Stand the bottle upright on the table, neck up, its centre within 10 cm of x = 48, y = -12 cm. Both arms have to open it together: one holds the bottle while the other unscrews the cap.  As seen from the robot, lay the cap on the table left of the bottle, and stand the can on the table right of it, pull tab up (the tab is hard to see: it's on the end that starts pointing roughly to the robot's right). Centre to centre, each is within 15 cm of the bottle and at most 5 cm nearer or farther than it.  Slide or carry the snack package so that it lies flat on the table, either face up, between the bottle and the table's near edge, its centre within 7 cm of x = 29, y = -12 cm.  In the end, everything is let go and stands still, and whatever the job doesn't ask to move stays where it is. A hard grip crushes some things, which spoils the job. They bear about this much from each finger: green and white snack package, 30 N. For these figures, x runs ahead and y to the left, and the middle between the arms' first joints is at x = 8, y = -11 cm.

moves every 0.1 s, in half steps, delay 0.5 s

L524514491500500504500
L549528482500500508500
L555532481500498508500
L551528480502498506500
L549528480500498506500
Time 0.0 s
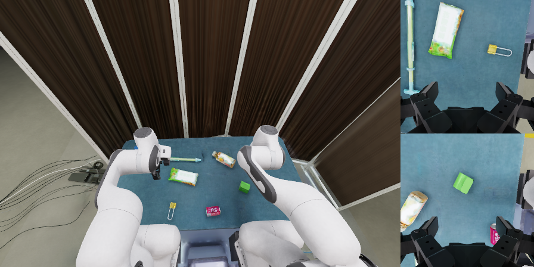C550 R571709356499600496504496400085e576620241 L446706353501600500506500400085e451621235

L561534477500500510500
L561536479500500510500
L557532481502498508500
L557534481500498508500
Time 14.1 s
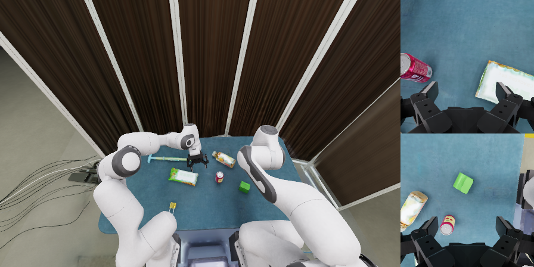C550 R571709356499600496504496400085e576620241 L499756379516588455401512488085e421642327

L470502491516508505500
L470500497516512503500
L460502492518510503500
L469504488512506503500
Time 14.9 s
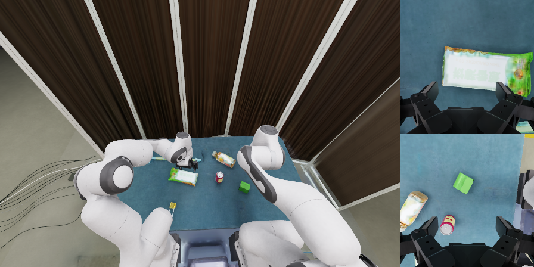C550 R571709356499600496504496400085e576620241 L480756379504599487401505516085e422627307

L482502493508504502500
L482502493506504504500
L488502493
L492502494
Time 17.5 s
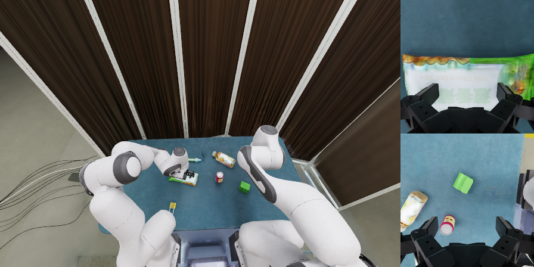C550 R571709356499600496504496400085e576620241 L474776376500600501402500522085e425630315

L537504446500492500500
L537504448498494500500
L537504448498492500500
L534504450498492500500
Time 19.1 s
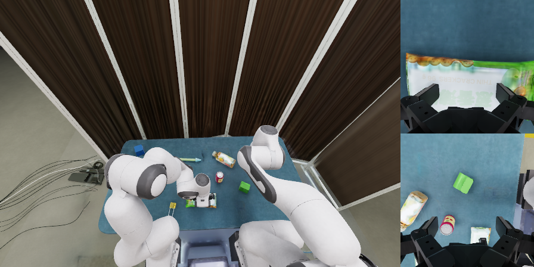C550 R571709356499600496504496400085e576620241 L507777334500600501400500496085e451621306

L472416509498480500500e325512473
L467410520502476500500e317520465
L452412532504468500500e326526450
L442422533506462500500e349532441
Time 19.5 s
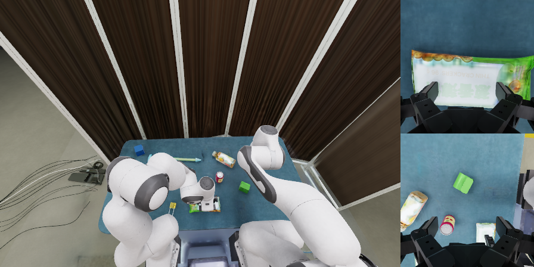C550 R571709356499600496504496400085e576620241 L511772330501600501400501493085e451618301

L443446525502464500500
L453466512500466500500
L457462518500466502500
L453456522500466500500
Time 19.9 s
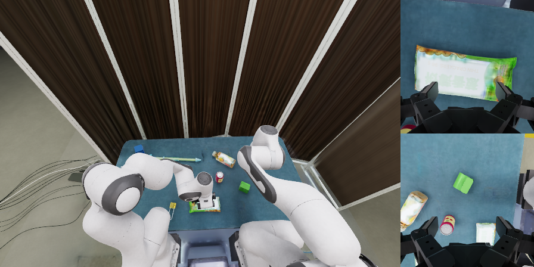C550 R571709356499600496504496400085e576620241 L505759331500600499403500477085e429620295

R489518521500506496500 L455460518500468500500
R480534545498512492500 L459464516500470500500e450532458
R480538547498510492500 L473474511500478500500e463526474
R482532547498512492500 L475474513500482498500
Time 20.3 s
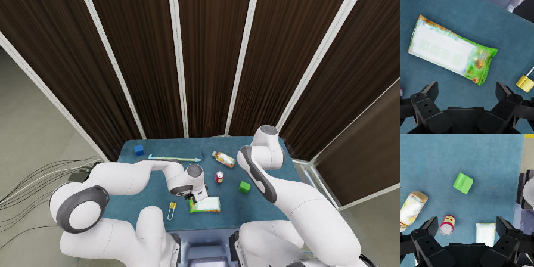C550 R571709356499600496504496400085e576620242 L495751336500600501411500455085e409625285

R484528545500514492500 L469476515500478500500
R476536551498512490500 L465472514500476500500
R477544555496514492500 L467470512500478500500
R481538555498514490500 L469470513500476500500
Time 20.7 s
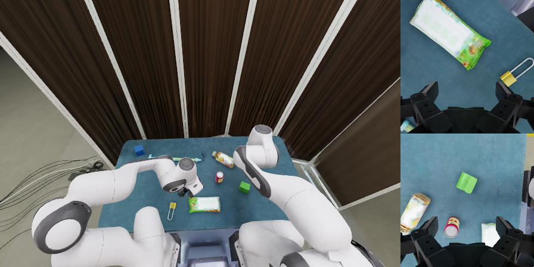C550 R568713361502600496499496400085e575617248 L486743340500600500424500435085e400630275

R479534551498512490500 L469472513500478500500
R476538551498514490500 L469472515500478500500e481522473
R477540555498514492500 L467472512500476500500e479524475
R481538555498512492500 L467472512500478498500
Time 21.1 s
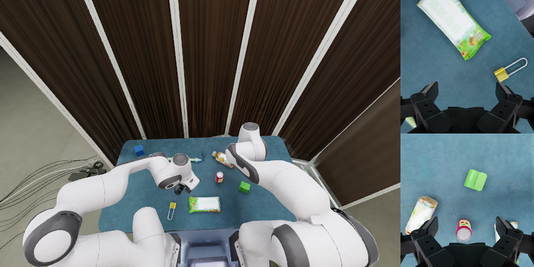C550 R564721371507600494489495401085e573614263 L480739343500600501436500423085e396633269

R477536553498514490500 L465472514500478498500
R477536553498514490500 L465472514500476500500
R478538551498514490500 L469470513500476500500
R479540553498514490500 L471470513500478500500
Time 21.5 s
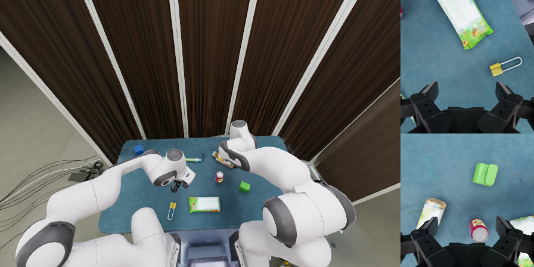C550 R559730383513599492477495403085e571613283 L473733346500600500452500412085e393636262

R477538553498514490500 L467472512500476500500
R476534551498512492500 L467472512500476500500
R478536551498514492500 L469472513500478500500e495510486
R482534549498514490500 L471472511498480498500e494510490
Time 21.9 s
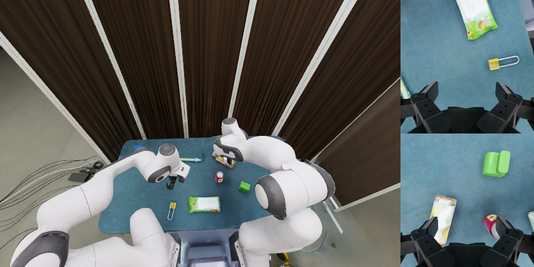C550 R555737392518598489468496405085e570616298 L467728348500600501467501406085e392638257

R482532543498510492500 L473476511500482498500
R484522533498508494500 L480484509500486498500
R491514526498506494500 L484488505500490500500
R493512522498506494500 L488486503498490500500
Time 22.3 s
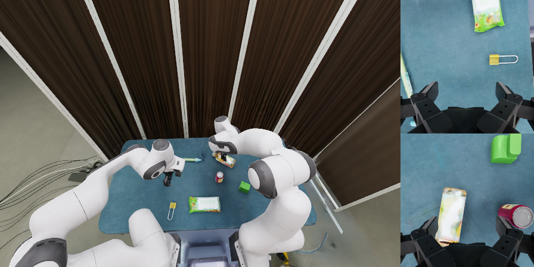C550 R550745402523596487459497409085e568622313 L460723351500600501484501401085e393638253

R491516520500504496500 L488486505498492500500
R495514516500504498500 L490490504500494500500
R497508514 L492494504500494500500
R495506512500502498500 L492494502500494500500
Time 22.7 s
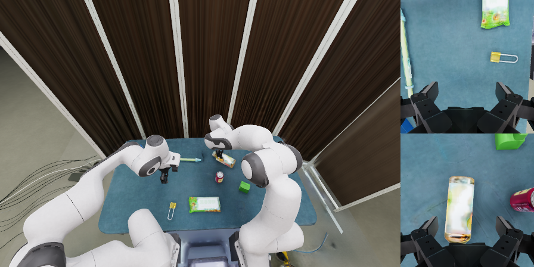C550 R546751410526595484452498412085e566629324 L455719353500600501496501400085e393639251

R493508512498504496500 L492492504500494500500
R495510512 L492492504
R497508512 L492492502500496500500
R502504506 L496496500
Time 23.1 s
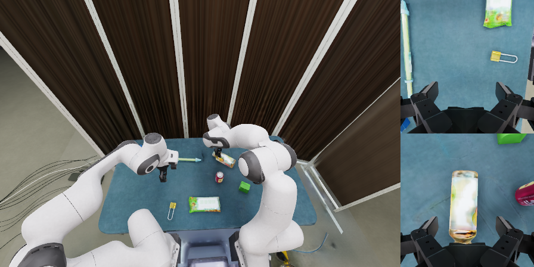C550 R545754413528594483449499414085e565633328 L453717354500600501502501400085e393639251

hold
hold
hold
R508528494500502498500
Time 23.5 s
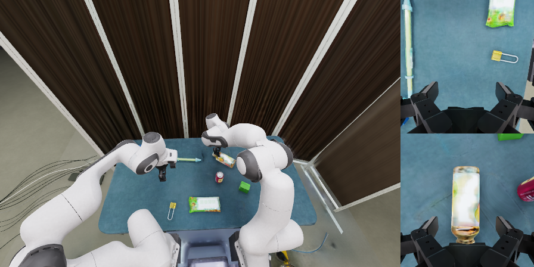C550 R544755415529594481447499415085e564635331 L452716355500600501506501400085e394639250

R516556491
R514554493
R512542495
R510528494
R512538493
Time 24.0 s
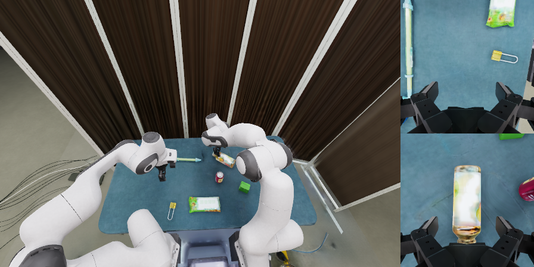C550 R544756416529594481447499415085e564636331 L452715355500600501507501400085e394639250

R510538494
R508524498
R504516498
R504516498
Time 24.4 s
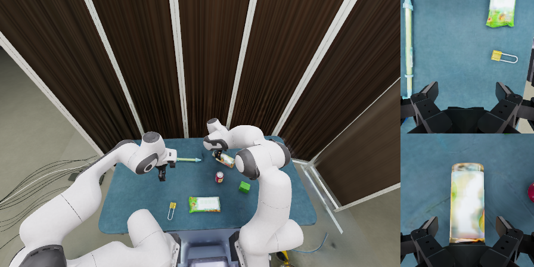C550 R547766414530594481447500415085e564638334 L452715355500600501507501400085e394639250

R504518498
R506516498
R504514498
R504514498
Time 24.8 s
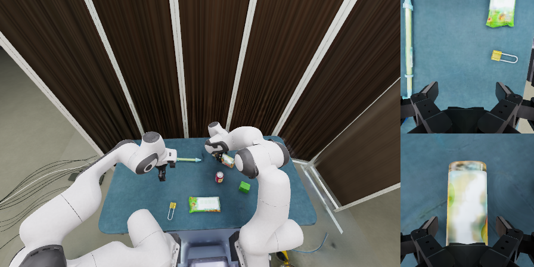C550 R549772413530594481447500415085e564640336 L452715355500600501507501400085e394639250

R502512500
R502506500502502500460
R500502502502502500460
R500500500502500500460
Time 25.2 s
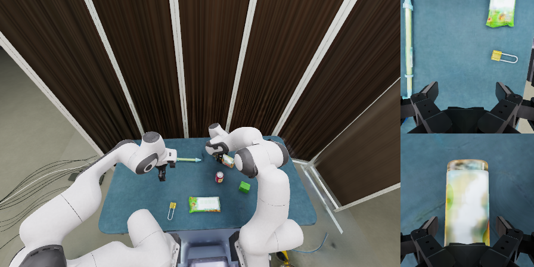C550 R550775412530594481447500415085e564641336 L452715355500600501507501400085e394639250

R500500500500500500460
R500500498500500500460
R500500500500500500460
R500502500500500500460
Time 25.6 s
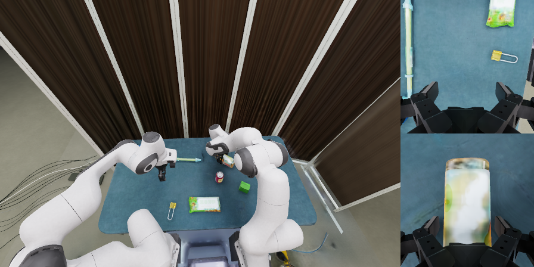C550 R550776412530594481446500416077e564641337 L452715355500600501507501400085e394639250

R502502500500500500460
R502502500500500500460
R502502500500500500460
hold
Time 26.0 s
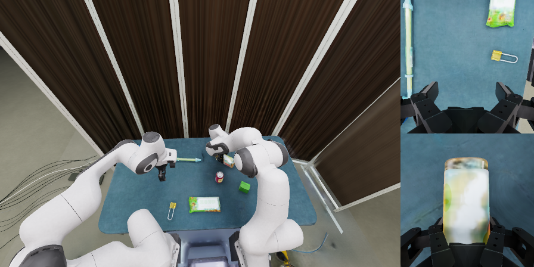C550 R550776412530594481446500416052e564641337 L452715355500600501507501400085e394639250

hold
hold
hold
hold
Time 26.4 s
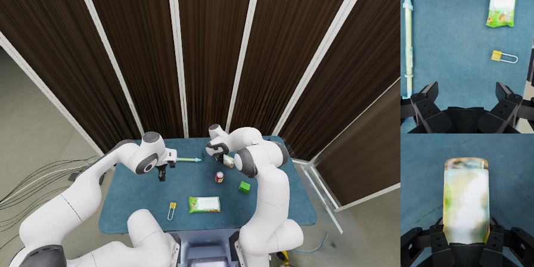C550 R550776412530594482446500416050e564641337 L452715355500600501507501400085e394639250

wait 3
R498484500497492512490
R496466498495484522490
R488452497493480530490
R480446495493478530490
R464456492491478530490
R464464490491478528490
R463468488491478530490
R458468490493480530490
R457470486491480530490
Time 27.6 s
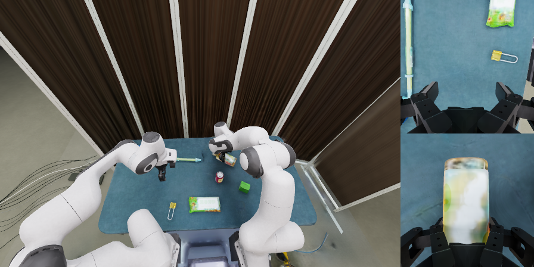C550 R550771412517597481458490410050e569638334 L452715355500600501507501400085e394639250

R453472486491478530490
R451474486491478530490
R453474486493478530490
R453474480491478530490
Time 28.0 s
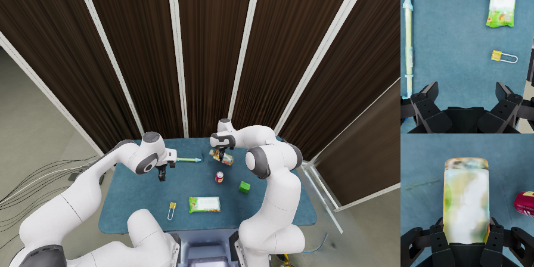C550 R543766410500597476476477406050e574635332 L452715355500600501507501400085e394639250

R453472478491478530490
R453474478491478530490
R453476478493478530490
R455476472492478532490
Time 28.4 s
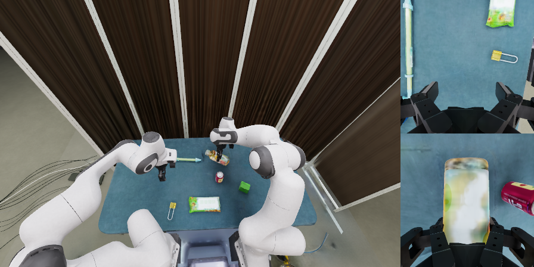C550 R534762406484594469498468405050e577636333 L452715355500600501507501400085e394639250

R457474470490478532490
R462476468491478530490
R462478468491478530490
R462478464491478530490 L525502511
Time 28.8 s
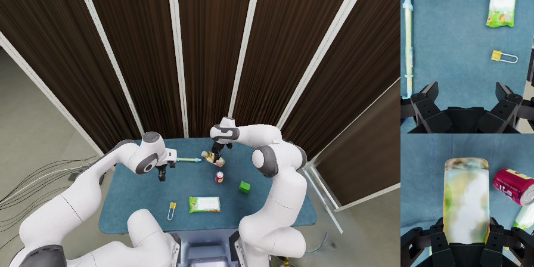C550 R525759401471587460520465409050e580637334 L452715355500600501507501400085e394639250

R466478462491478530490 L551504521
R473480471493480528490 L571506529
R477482475493484524490 L571504531
R479482477495486520490 L561502529e521470565
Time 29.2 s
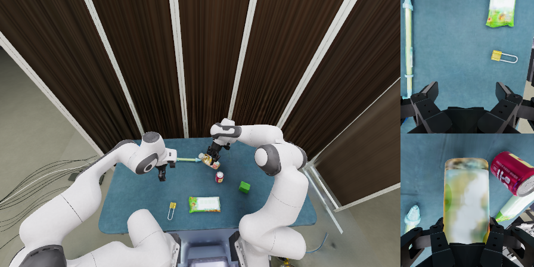C550 R517757395461577449542466416050e583640336 L452715355500600501507501400085e394638251

R479482477495486520490 L559504529e525474563
R479482475493484522490 L563506529
R483486477493484522490 L563506529
R485488481493486522490 L563506529498500500500
